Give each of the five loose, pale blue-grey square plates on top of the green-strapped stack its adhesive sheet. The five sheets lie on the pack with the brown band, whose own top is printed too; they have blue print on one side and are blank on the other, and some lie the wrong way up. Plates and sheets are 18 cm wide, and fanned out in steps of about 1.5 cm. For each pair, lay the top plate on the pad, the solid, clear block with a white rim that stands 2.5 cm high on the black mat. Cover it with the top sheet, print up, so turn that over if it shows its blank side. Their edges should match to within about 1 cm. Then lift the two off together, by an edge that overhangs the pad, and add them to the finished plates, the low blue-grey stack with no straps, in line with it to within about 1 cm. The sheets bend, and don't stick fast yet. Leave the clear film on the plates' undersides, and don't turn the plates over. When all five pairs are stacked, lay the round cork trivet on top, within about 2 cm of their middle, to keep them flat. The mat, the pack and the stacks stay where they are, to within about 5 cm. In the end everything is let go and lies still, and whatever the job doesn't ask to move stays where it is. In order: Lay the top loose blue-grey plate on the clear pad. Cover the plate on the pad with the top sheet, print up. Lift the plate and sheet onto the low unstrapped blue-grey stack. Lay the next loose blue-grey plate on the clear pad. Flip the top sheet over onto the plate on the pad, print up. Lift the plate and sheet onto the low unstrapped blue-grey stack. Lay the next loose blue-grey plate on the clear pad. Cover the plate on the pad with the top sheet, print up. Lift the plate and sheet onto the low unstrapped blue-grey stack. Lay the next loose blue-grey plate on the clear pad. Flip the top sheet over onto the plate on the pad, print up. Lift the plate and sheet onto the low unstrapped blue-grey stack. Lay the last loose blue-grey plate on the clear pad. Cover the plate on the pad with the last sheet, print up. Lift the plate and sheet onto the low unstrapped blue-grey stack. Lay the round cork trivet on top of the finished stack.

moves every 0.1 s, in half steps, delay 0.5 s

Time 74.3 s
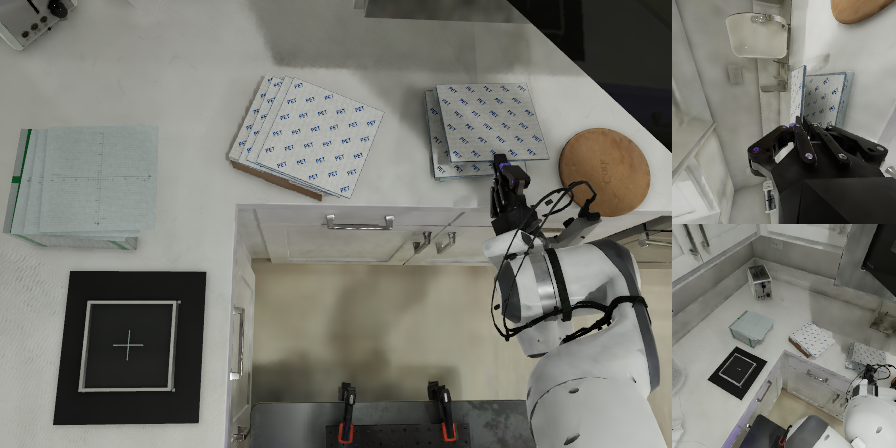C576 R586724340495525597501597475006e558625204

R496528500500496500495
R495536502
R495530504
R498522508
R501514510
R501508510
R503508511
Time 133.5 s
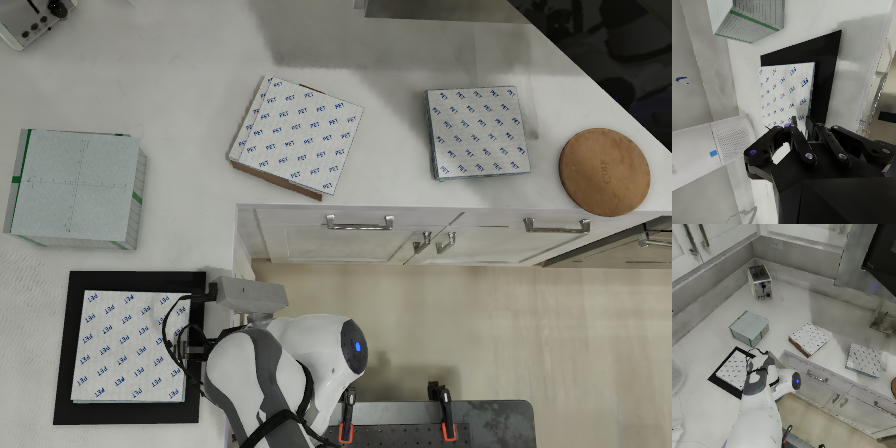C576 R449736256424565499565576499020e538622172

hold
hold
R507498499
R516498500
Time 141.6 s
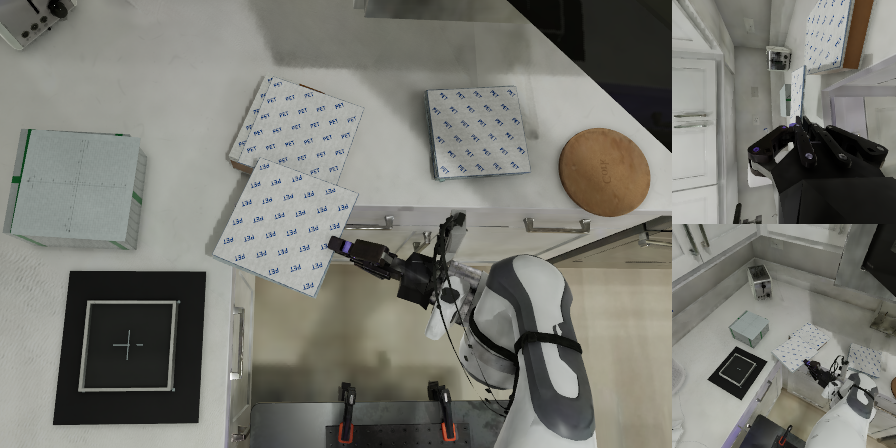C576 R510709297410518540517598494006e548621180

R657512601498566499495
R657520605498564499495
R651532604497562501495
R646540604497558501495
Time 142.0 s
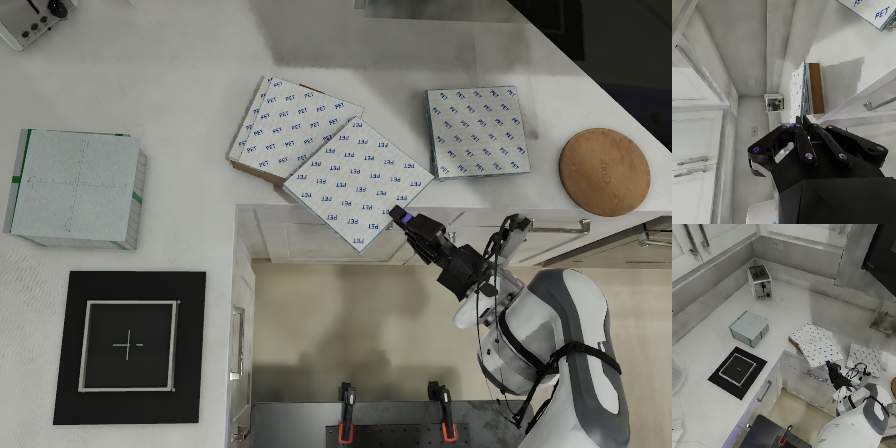C576 R536711311431521569515598485006e548621180

R624540594498550499495
R604536586498542499495
R564520562498526499495
R534506543500514500495
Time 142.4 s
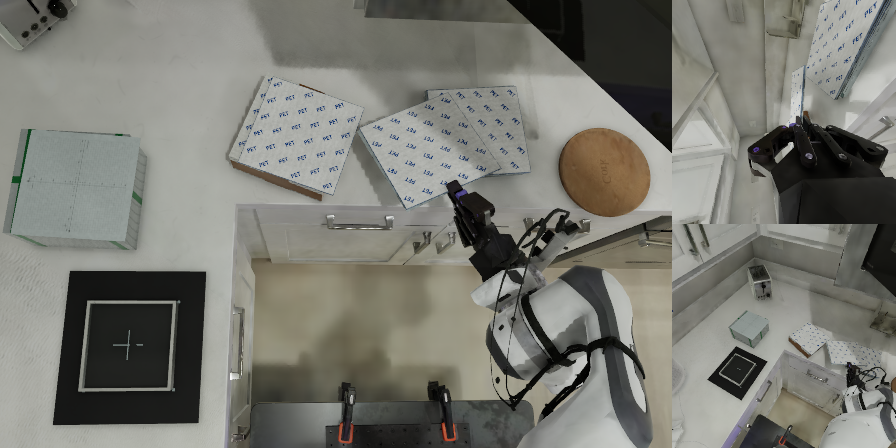C576 R561713323461523589509597479006e550621185

R513492527
R504482518
R501480512
R499480511
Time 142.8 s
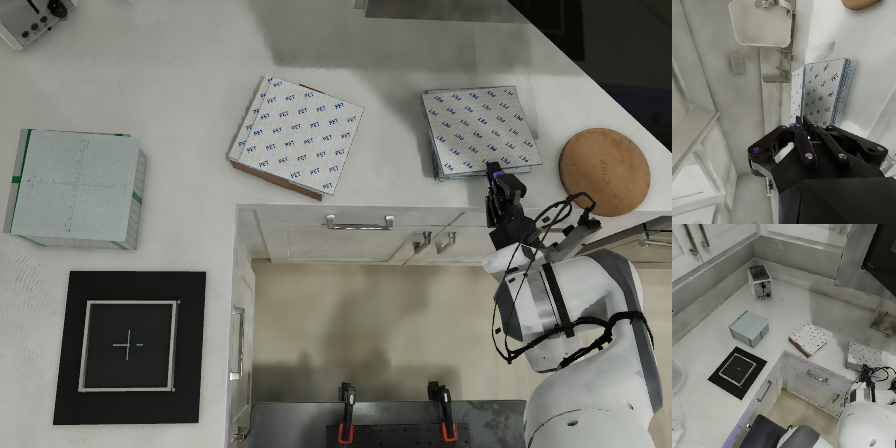C576 R581720335488524596502597476006e556623198

R496482507
R494488503
R492492502
R492494498
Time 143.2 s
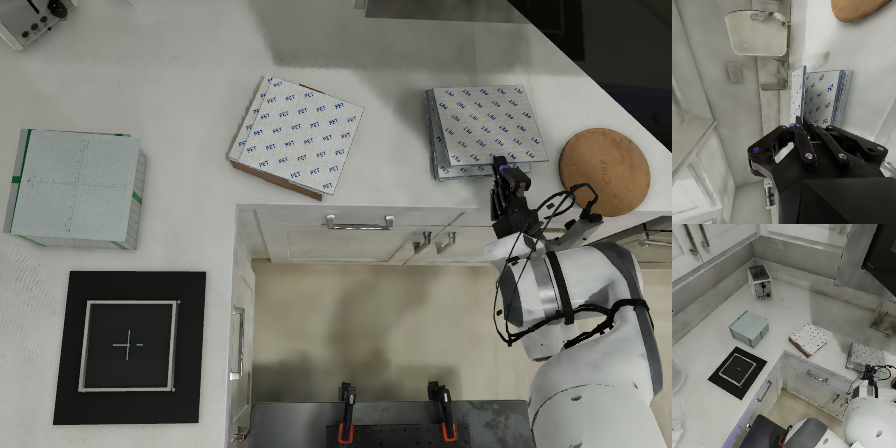C576 R586724339493525596501597475006e558625203

R496496498
R500496496
R500498496
R500498496
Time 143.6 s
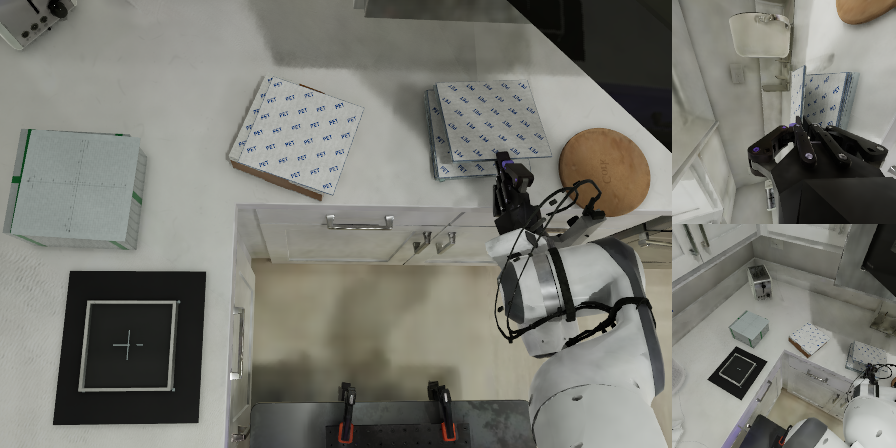C576 R586722340494524597501597476006e558625203

R497500496
R497502496
R497502496
R497502496
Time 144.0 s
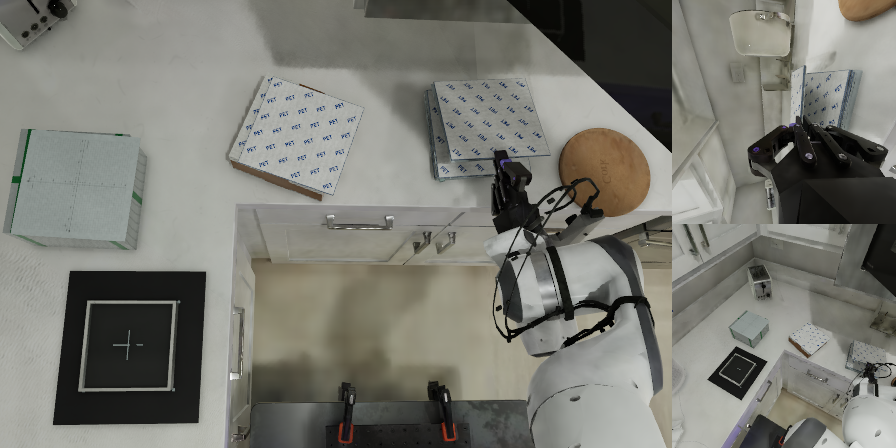C576 R586721340493524597501597476006e558625203

hold
hold
hold
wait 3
R500510500
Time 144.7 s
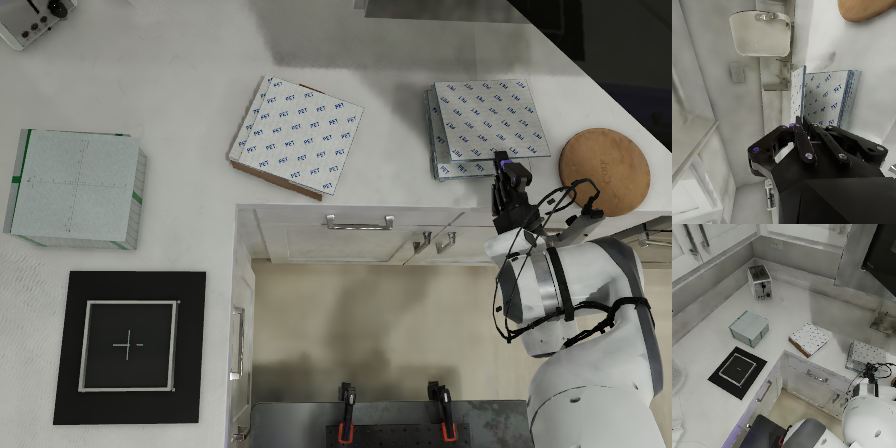C576 R586721340494524597501597476006e558625203

R502520501
R502530501500498500495
R503536504
R502530508
R504524509
R503516511
R503510511
R503506511
R503506511
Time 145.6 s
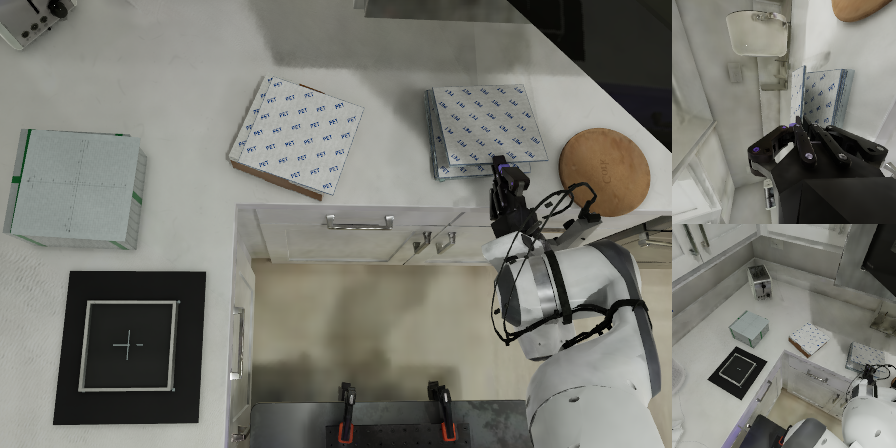C576 R585724339494526596501597474006e558625203

R506516510488498498517
R506522510471500498517
R503530511450500496515
R500532513436500497506
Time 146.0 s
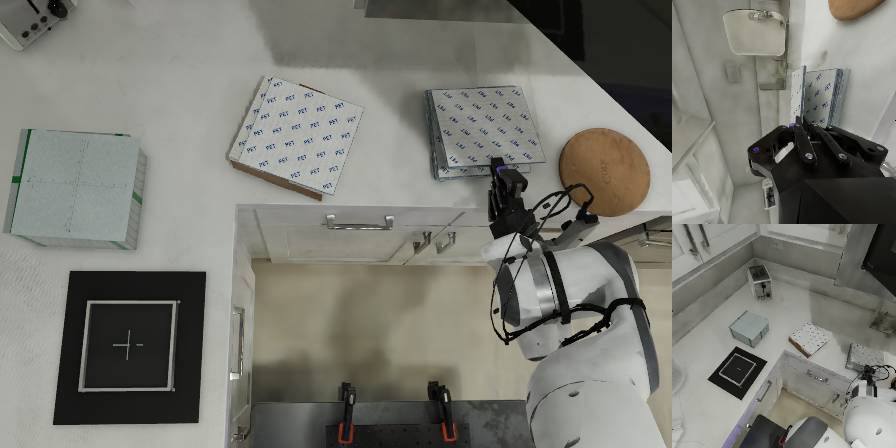C576 R585725339493526596501597474006e558625204

R496528516436500497500
R501526519440502497500
R507520517461506497500
R512514516476508498500
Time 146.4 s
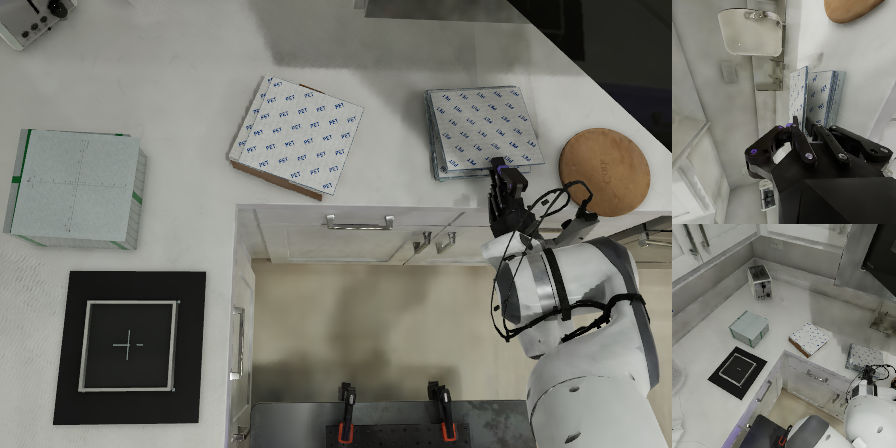C576 R586728338493531595502595469019e558625205

R514508512489508499500
R516504509494506499500
R515498497496506498500
R514494487496506498500
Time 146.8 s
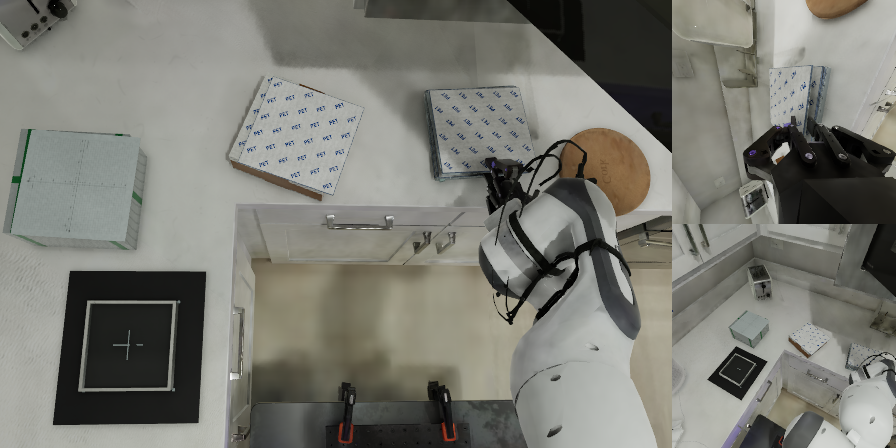C576 R584731339491556582506583444022e557626207

R504492472498502499500
R495488459
R456478451502488501500
R419466447506478501500
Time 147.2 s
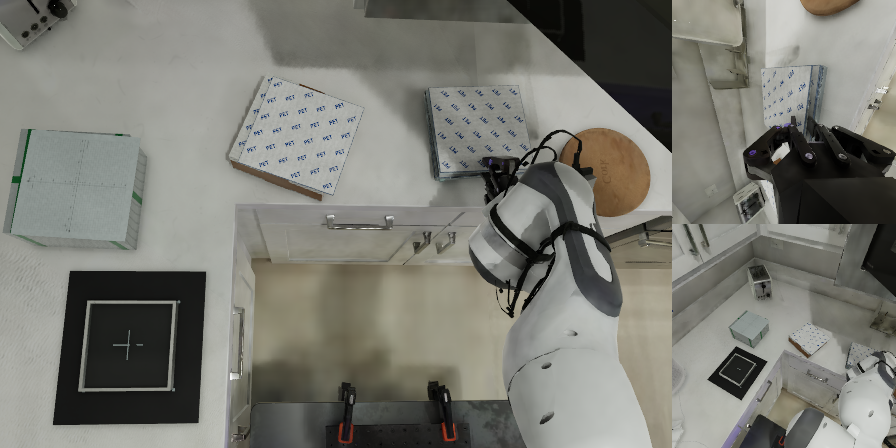C576 R584734340492563577505578437022e557627210

R364452454512462502500
R324442455515450501500
R297438459517442502500
R288438458517438502500
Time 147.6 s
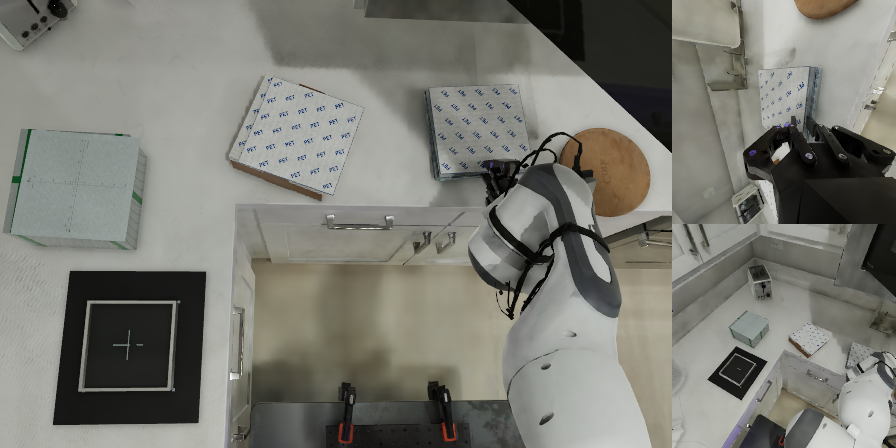C576 R584735338493564576505577436022e557627209

R288438458516438504524
R290442459518438505524
R294446461517438507520
R295452462517438507512
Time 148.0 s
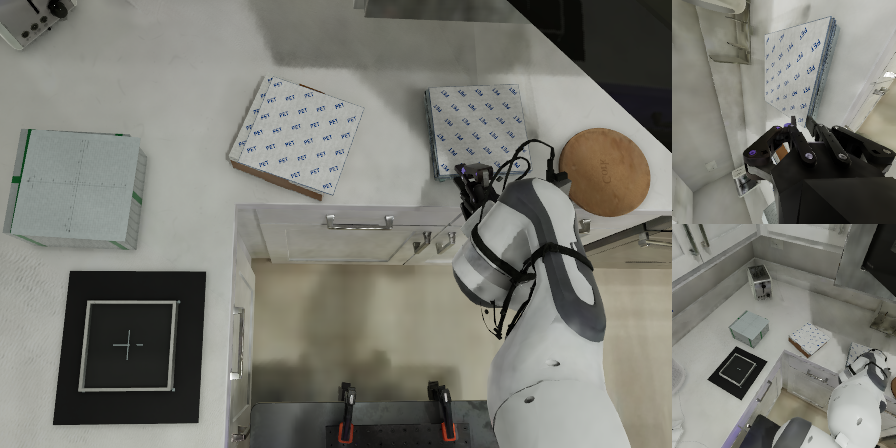C576 R566730335478560577514580442022e553624202

R296464465514438508500
R294472468513438509500
R293484475512438511500
R293496484512436511500
